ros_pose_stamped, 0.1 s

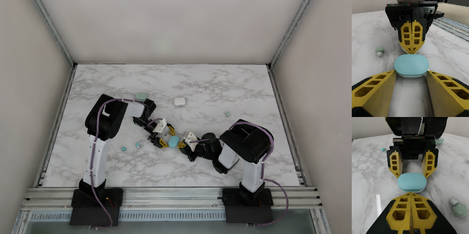R 230 -32 17, 41 80 -43, 89 -46 -1, 0. L 256 13 12, -44 -79 -43, -87 49 0, 57. Camera -164 1 956, 50 -1 -86, -1 -100 1
right_pose: {position: {x: 0.2301, y: -0.0318, z: 0.0170}, orientation: {x: -0.726, y: -0.436, z: -0.452, w: 0.280}}
right_gripper: {position: 0.0000}
left_pose: {position: {x: 0.2559, y: 0.0128, z: 0.0116}, orientation: {x: 0.428, y: -0.728, z: 0.271, w: 0.462}}
left_gripper: {position: 0.0567}

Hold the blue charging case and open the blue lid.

right_pose: {position: {x: 0.2313, y: -0.0284, z: 0.0301}, orientation: {x: -0.721, y: -0.437, z: -0.459, w: 0.281}}
left_gripper: {position: 0.0534}
